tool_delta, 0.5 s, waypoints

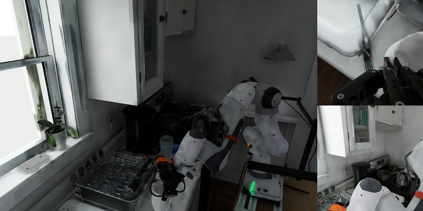R 24 736 716, -41 91 -9, -21 0 98, 8. Camera 879, 0 37 93, 100 0 0

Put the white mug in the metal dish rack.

R606487326480515535492
